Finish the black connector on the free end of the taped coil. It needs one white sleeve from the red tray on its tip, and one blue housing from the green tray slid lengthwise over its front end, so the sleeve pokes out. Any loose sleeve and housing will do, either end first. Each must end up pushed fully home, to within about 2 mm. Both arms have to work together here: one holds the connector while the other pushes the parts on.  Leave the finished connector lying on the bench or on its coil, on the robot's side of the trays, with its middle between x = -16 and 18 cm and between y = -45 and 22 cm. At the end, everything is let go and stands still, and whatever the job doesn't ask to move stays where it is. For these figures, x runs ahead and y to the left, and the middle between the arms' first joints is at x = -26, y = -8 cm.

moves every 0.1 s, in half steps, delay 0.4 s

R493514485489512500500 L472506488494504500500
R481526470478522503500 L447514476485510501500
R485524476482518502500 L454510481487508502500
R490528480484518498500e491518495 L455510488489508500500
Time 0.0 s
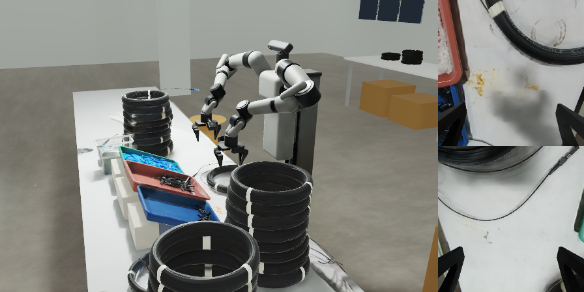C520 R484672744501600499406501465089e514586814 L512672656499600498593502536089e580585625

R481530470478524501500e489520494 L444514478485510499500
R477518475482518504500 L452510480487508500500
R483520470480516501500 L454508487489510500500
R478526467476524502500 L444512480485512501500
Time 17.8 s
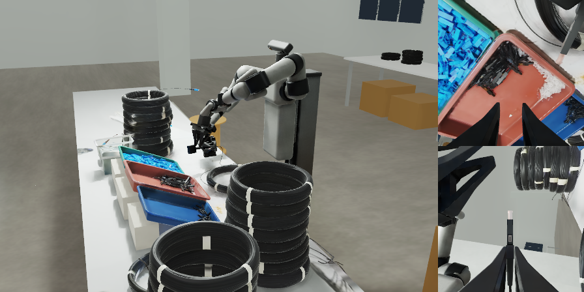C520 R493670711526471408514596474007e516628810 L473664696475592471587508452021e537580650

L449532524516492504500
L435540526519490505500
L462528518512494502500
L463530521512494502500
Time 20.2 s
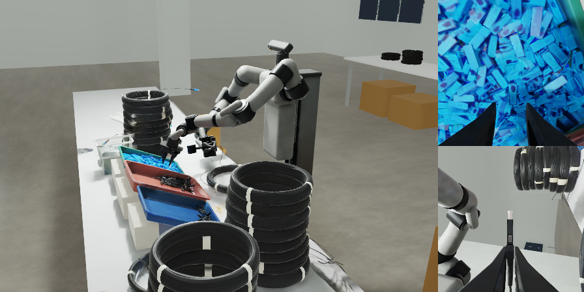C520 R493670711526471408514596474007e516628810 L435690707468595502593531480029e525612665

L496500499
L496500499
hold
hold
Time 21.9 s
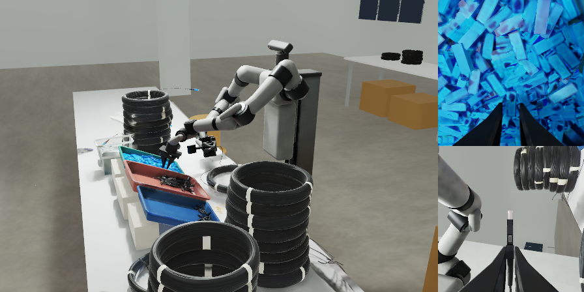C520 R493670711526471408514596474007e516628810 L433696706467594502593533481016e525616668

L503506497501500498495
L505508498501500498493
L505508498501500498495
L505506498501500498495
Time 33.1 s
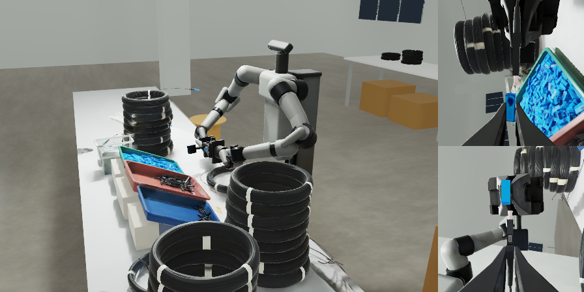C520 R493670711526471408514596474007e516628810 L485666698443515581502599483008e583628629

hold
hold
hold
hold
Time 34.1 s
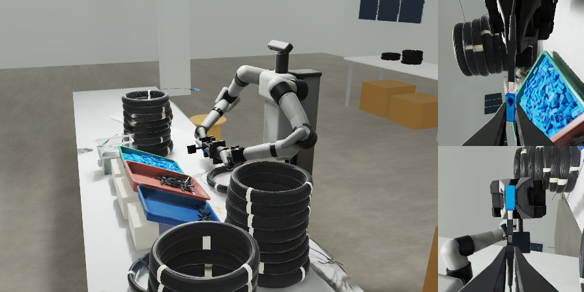C520 R493670711526471408514596474007e516628810 L486667699444515581502599483008e583628629

L515508518
L510502514
L507502511e511518510
L505502508e511518510
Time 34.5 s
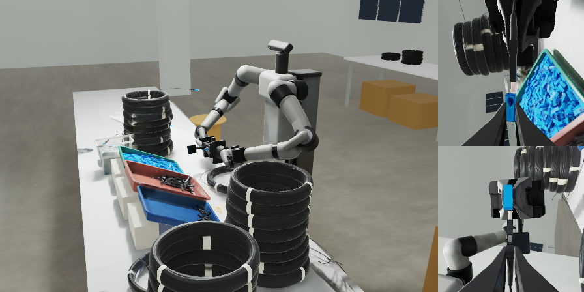C520 R493670711526471408514596474007e516628810 L486667699443515581502598482008e585632631

L505502504
L506500506
L504500506
L503500503
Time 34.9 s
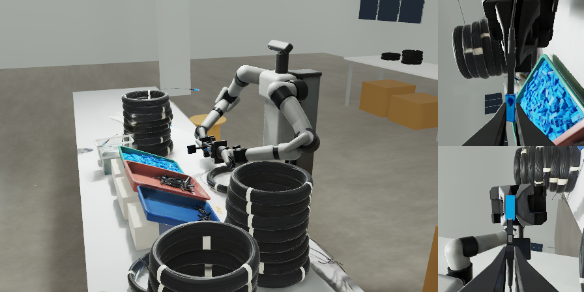C520 R493670711526471408514596474007e516628810 L487668701443515581502598483008e587633632

hold
hold
hold
hold
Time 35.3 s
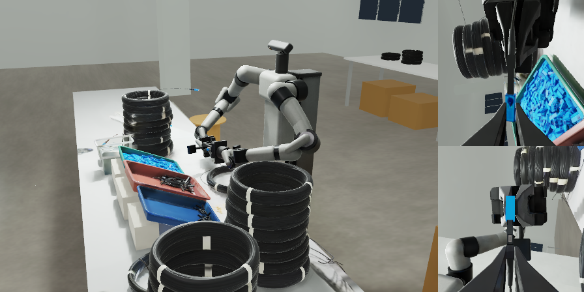C520 R493670711526471408514596474007e516628810 L487668701443515581502599483008e587635632

L502502505501504498507
L505502508501506498500
L506502513
L508502513e514524516
L508504513e515528518
L511504517
L512504519
L511502517
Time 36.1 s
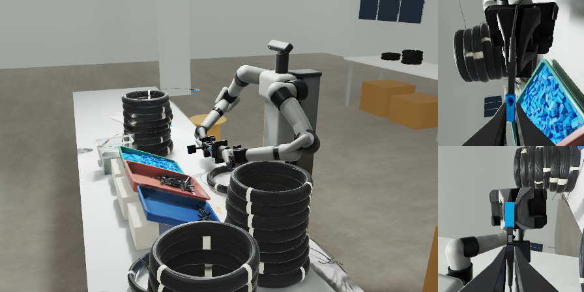C520 R493670711526471408514596474007e516628810 L488668703445516582502598483008e588635633

L506500513e512518513
L507500511e514522516
L505502510
L504502508
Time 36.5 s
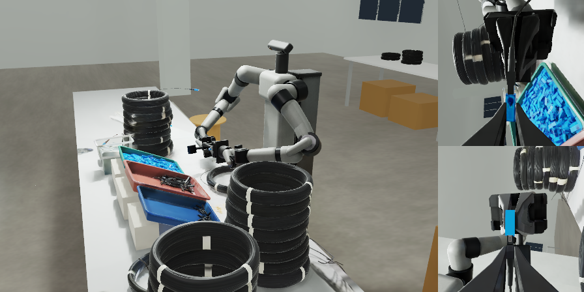C520 R493670711526471408514596474007e516628810 L490669705446516583503599483008e590639635

L502500507
L502500505
L502500505
L502500505
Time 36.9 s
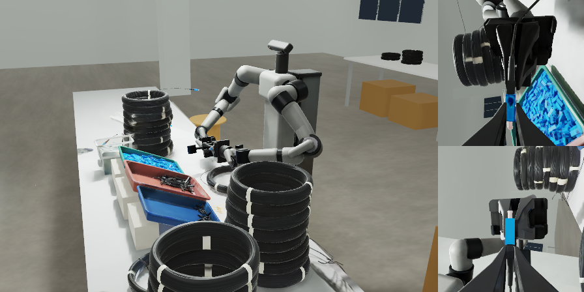C520 R493670711526471408514596474007e516628810 L491669706445516582503599483008e592641637

L502500505
L502500505
L502500505
L502500505
L502500505
L502500505
L502500505
L503500503
L503500503
L503500503502502501514
L503500503502502501514
L499500502502500501510
L496498494
L496498494
L498500495
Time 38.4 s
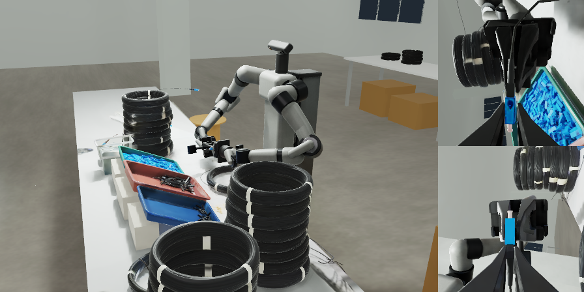C520 R493670711526471408514596474007e516628810 L492669707446516583503599483016e592641637

L498500495
L509498488
L519494482
L530492477497496490500
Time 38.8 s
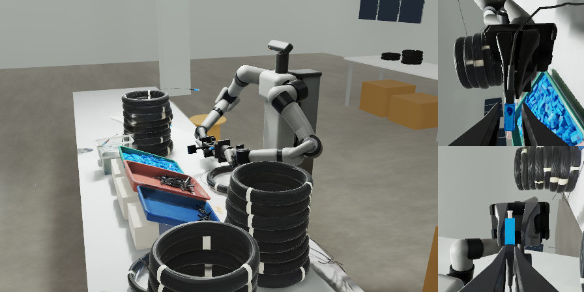C520 R493670711526471408514596474007e516628810 L492669708447515583502599484021e592642637

L532494476494492481500
R492510505508502513494 L535496474489488471500
R483520511518502526494 L534502470490486464500
R480526514524500534494 L536502471488486464500
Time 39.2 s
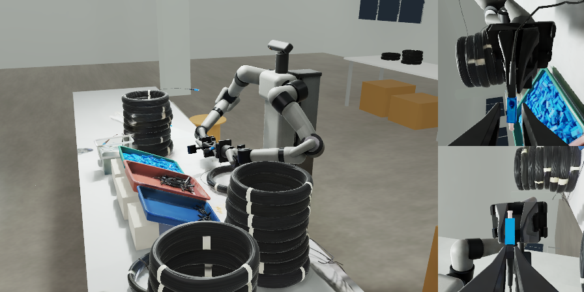C520 R493670711526471408514596474007e516628810 L494668706446515583502599484021e594638635

R475526516525500537494 L535504468486484463500
R478526513523500536494 L532502469488484464500
R477526515524500534494 L527500465486486463500
R476526515524502534494 L515494459484486467500
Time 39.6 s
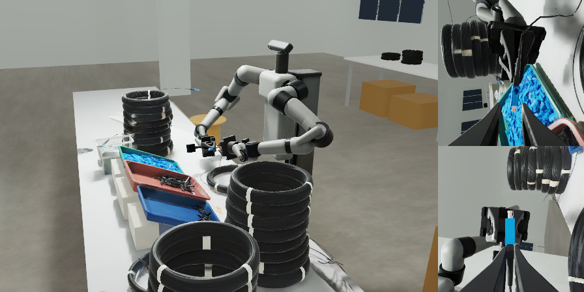C520 R492672712528479406504598480007e516626811 L499666700442529576522595480021e598623627

R476526515523502536494 L506490455484484469500
R476526515523500536494 L509498458486482467509
R475526516524500534493 L509500458486484467509
R475524516524500534494 L506502455486484467511
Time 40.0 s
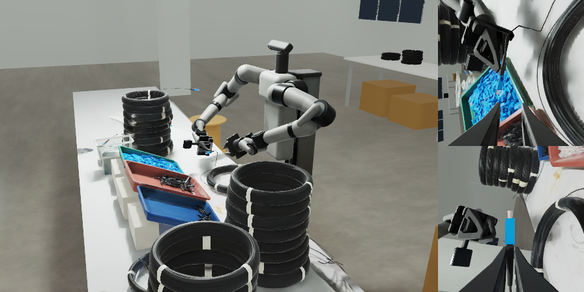C520 R488677714530501405481598495007e515621813 L506668695445550567548584477021e596601623

R476524515524502534494 L507504458489484466507
R477526515524502534494 L506506460490482464509
R480526514524500534494 L506506460490482464506
R484528515524500534494 L506506460489484466509
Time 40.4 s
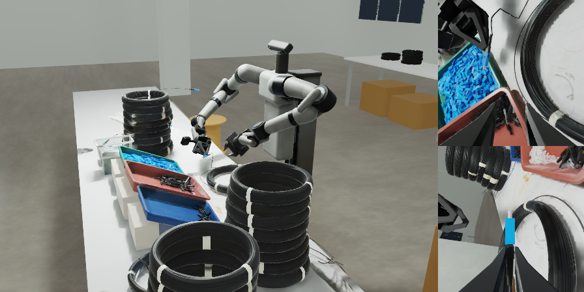C520 R484682716527523407458590510007e515617815 L508668687452567556569569477029e596589623

R483528513524500534494 L504504459489484466507
R486530510524500534494 L502506458489484466509e487486506
R487530508522500533494 L500506458489484466506e483490507
R492530505522500533493 L497500456486484467509
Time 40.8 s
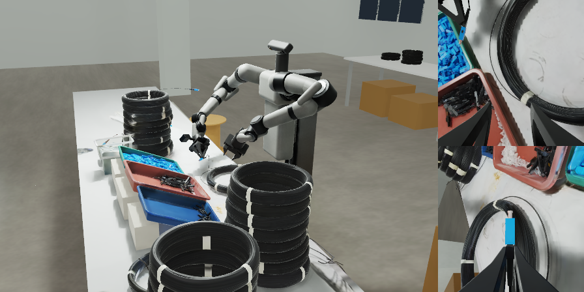C520 R479687719518543412438575524007e515614816 L510670679464582545586547482039e596584624

R491534507523502532493 L487492459487484472507
R495534502523500532494 L503506463491484467510
R496536501523500532494 L504508461491482465507
R501532492520500533494 L498500476494490481500
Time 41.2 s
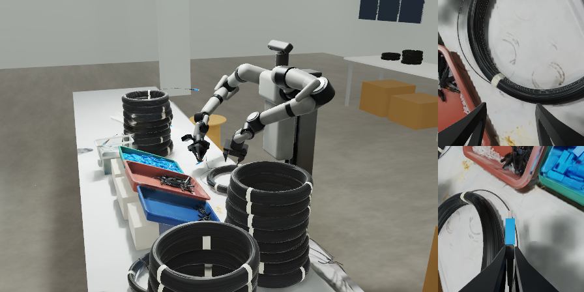C520 R475692720505560420422553534007e516614817 L512673671482592535597523490049e594582625

R501532492519500530494 L497496497499498496500e488488504
R506524496511500517494 Le492484505
R503520497512500515494 L496496501
R498520499512500519494 L490492498
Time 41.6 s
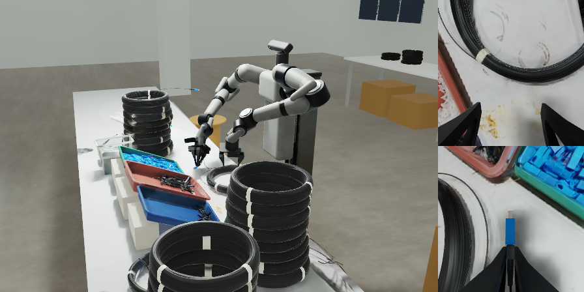C520 R472699722489572431413526542007e516616816 L512674663499597526600501499059e590584624

R505522493511500517493
R506516494507500509494
R505514498
R502512501
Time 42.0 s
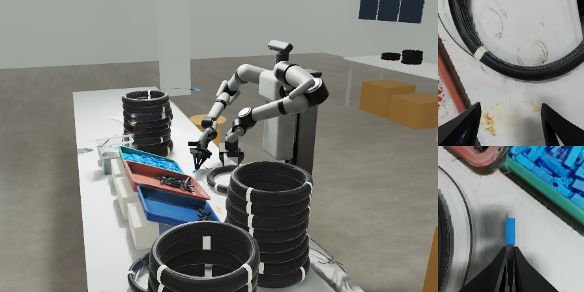C520 R471703722477576439410508544007e516620814 L512673662500597526600500500059e588583625

R503514503 Le492488505
R504516501 Le492486505
R504516501 L492494497
R504516499 L492494497
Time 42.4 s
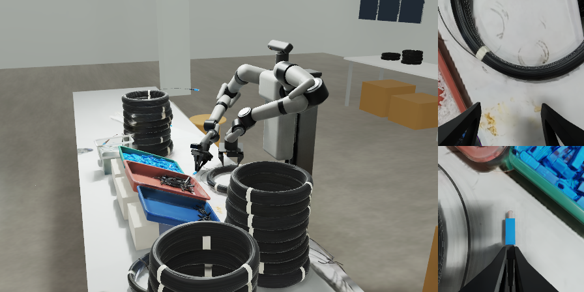C520 R472705721473576441410501544007e517622813 L512673662500597526600500500059e588582625

R503510499 L505504504
R503506499 L504504501
R503504499
R503504499
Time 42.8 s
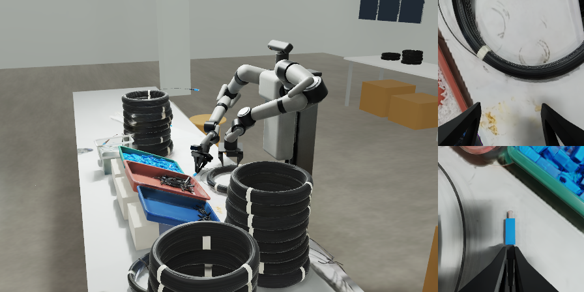C520 R472707721472577442410501544007e517624813 L511673662499597526600501500059e588581625

R503504499
R503504499
hold
hold
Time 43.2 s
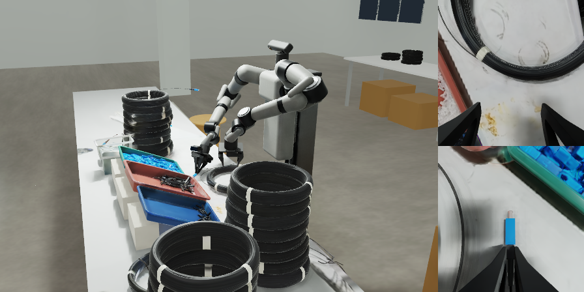C520 R472708721472577442410501544007e517624812 L512673662500597526600501500059e588581626

hold
hold
R500500500500500500518
R500500500500500500518
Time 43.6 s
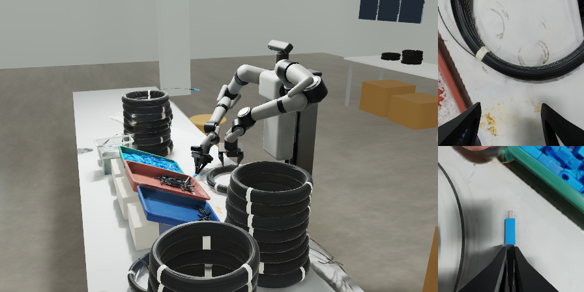C520 R472708721472577442410501544007e517624812 L512673662500597526600500500059e587581626

R500500500500500500515
hold
hold
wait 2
R501486503
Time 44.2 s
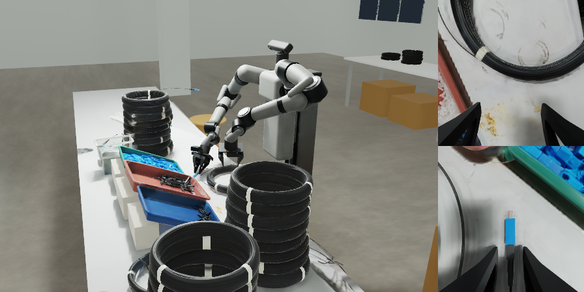C520 R472708721472577442410501544023e517624812 L512673662500597526600500500059e587581626

R502470505
R508454518503494499500
R502448537509488499500
R506440560516478497510
R511432570519472494510
R512428579523468496512
R509428580523468496507
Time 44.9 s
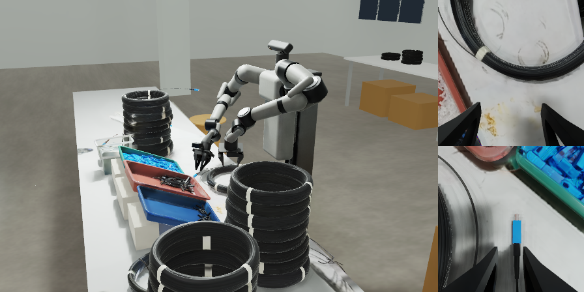C520 R474703722474577441409501541023e517619815 L512673662500597526600500500059e587581626

R505456551516482497505
R497482525506496500500
R501500503
hold
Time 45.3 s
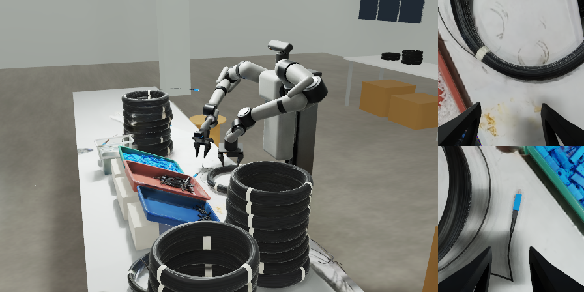C520 R477690734489584447402501522037e518601820 L512673662500597526600500500059e587581626

hold
hold
hold
hold
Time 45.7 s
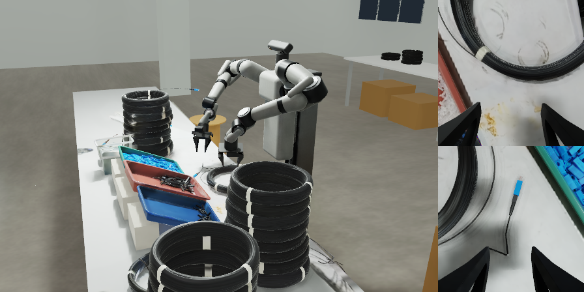C520 R477686739492586450402501517039e519593821 L512673662500597526600500500059e587581626

hold
hold
hold
hold
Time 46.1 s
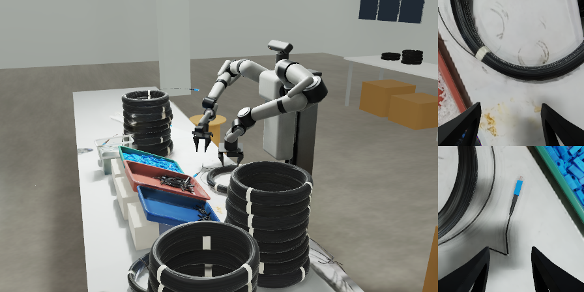C520 R477686739492586450402501517039e519593821 L512673662500597526600500500059e587581626

hold
hold
hold
hold
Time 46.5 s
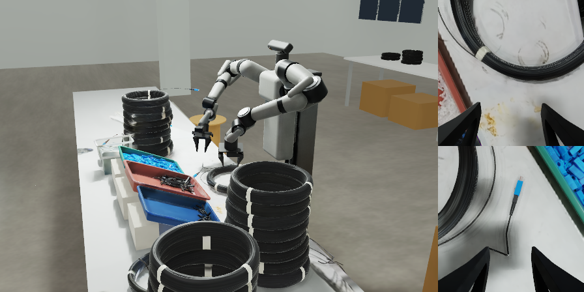C520 R477686739492586450401501517039e519593821 L512673662500597526600500500059e587581626

done
